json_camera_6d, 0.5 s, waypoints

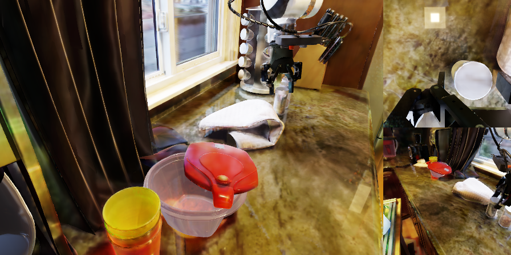R 313 -124 834, 8 98 19, -98 11 -15, 68. Camera 371, -1 -88 -47
{"arm": {"position": [0.313, -0.124, 0.834], "rotation": [0.171, 0.177, -0.969, -0.982, 0.108, -0.153], "gripper": 0.068}}

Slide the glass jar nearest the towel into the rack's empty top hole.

{"arm": {"position": [0.314, -0.124, 0.830], "rotation": [0.186, 0.178, -0.966, -0.980, 0.107, -0.169], "gripper": 0.069}}
